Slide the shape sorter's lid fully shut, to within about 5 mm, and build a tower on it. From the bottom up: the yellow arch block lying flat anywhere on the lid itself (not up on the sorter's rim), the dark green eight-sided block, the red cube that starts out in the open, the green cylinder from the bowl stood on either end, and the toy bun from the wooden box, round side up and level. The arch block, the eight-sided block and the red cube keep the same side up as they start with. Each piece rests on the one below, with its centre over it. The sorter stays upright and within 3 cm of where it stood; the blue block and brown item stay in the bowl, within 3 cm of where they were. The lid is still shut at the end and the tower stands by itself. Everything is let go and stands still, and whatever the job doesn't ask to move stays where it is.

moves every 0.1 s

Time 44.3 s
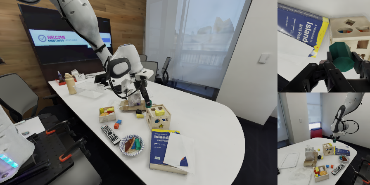C526 R516587391533594506484499599038e415455352

R545475519499487500490
R541489515499489499490
R543506516499490499490
R544519518499490499490
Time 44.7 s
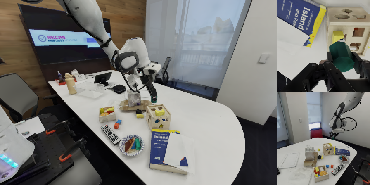C526 R525583394532594509477499597038e419456350

R543525519499490499490
R540532518500490499490
R535534515500491499490
R529529513501492499490
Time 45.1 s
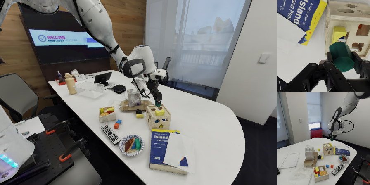C526 R532592397531595509471500596038e426464353

R523525511501494498490
R519521510502495498490
R516514509502496497490
R515511508502496497490
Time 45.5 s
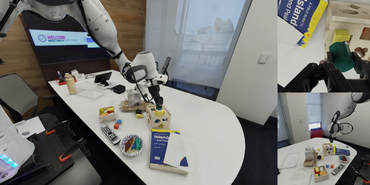C526 R533599398530595509469501595038e430469355

R514509507502496497490
R514509507502496497490
R513509506502497497490
R513509506502497497490
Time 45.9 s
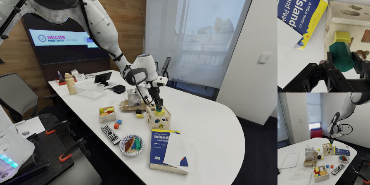C526 R534602398530595509468501595038e432471355

R513509506502497497490
R513508506503497497490
R513505506503497497490
R513502505503497498490
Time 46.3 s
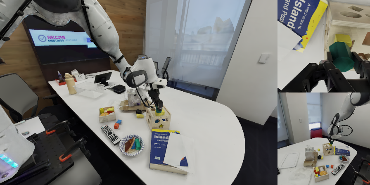C526 R534604398530595509468501595038e433473356

R513499505502497498490
R513498505502497497490
R512498506502497498490
R511498505502497498490
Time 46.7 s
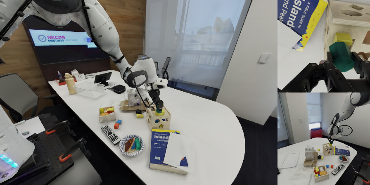C526 R535604399530595510468500595038e433473356

R510499504502497498490
R508500502
R505501501
R501501501
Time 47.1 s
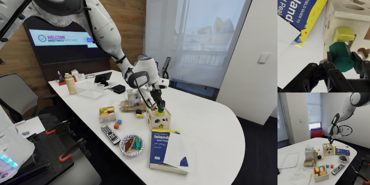C526 R537604399531594512465499594038e435474354

hold
R498500502
hold
hold
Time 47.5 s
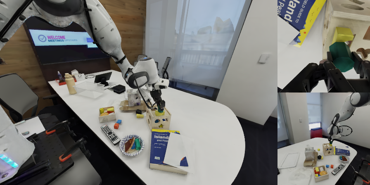C526 R537604400531594513465499594038e435475355

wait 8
R500499498
R500499498
R500499498
hold
hold
hold
hold
R499500499
R499501498
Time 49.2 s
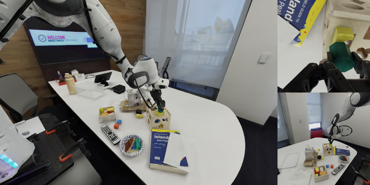C526 R537604400532594512465499594038e435474355

R499501498500501500523
R499501498500501500523
R499501498500501500523
R499501499500500500517
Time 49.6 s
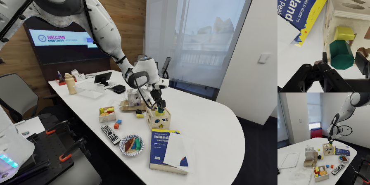C526 R537604400532594512465499594057e435474355

R498501499500500500508
R498501499
hold
hold
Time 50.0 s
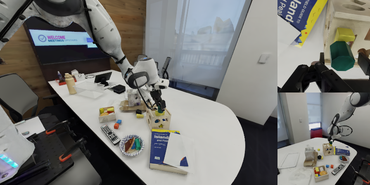C526 R537604399532594512466500594061e435474355

hold
hold
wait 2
R498489501
R496479500
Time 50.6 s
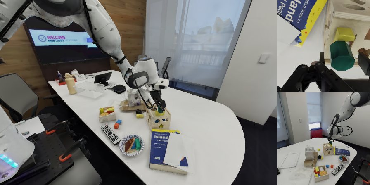C526 R537604399532594512465500594061e434474355

R492470500500498501494
R488464498499497501494
R474469496498493503500
R461476495496488504500
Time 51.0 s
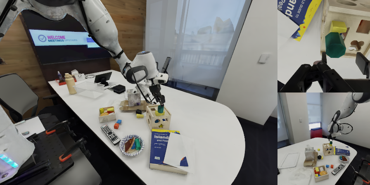C526 R535595401533593514463499593055e431468353

R450488494495484504500
R444497495495483504500
R442503495496482504500
R458502496497486502500
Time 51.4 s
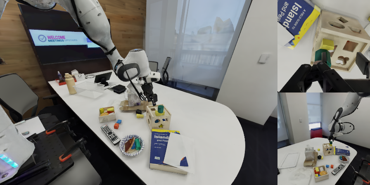C526 R520595401527595515451500587055e426462350

R461504496497485501500
R461505496497485501500
R457508497497483501500
R467505497498486501500
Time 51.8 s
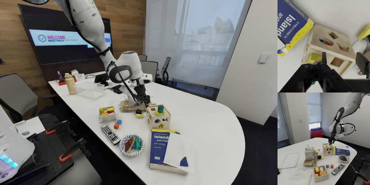C526 R508599401523596515441502581055e424459349

R467507497498486501500
R466508497498485501500
R461511497498483501500
R470507498499486501500
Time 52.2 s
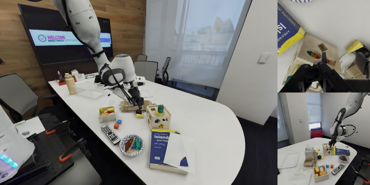C526 R497603401520597516431502573055e423458348

R469509498498486501500
R469510498498485501500
R464513499498483501500
R472509499499486501500
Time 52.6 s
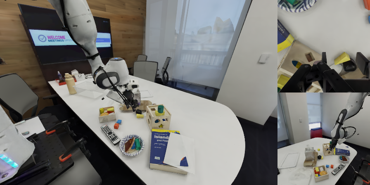C526 R486608401516597516423502563055e423457347

R472511499499486501500
R471514500499485501500
R467518501498484501500
R476515501499487501500
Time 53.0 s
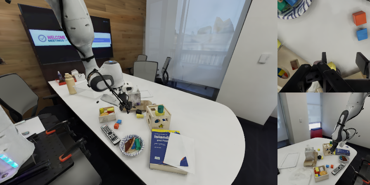C526 R475612401512598516415501553055e423458347

R475520502499486501500
R475523503499485501500
R471528504499484501500
R479523504499487501500
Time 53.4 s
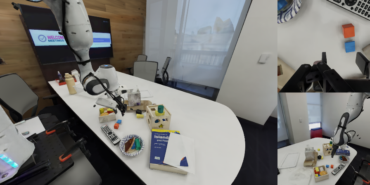C526 R465618400508598516409501542055e425460349

R480527505499487501500
R483527506499487500500
R484528507499487500500
R486526507500488500500
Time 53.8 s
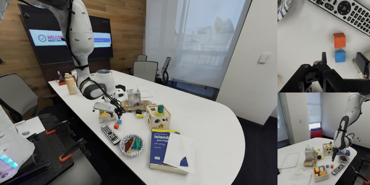C526 R458625400505599515405500532055e427464352

R493524508500491500500
R499522508500493500500
R504520509501494500500
R507518510501495500500
